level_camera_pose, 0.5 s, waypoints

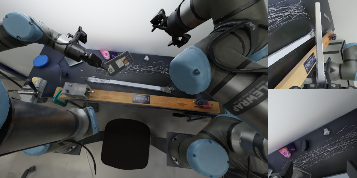R 119 354 383, -21 87 45, 81 42 -42, 87. L -135 468 306, 85 46 -25, 38 -87 -33, 12. Camera 671, 1 93 38, 100 -1 0
R530588346479587545581542458087 L466617327585546475538413467012

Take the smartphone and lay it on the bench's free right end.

R486614334462586533555550433088 L466617327585546475538413467000
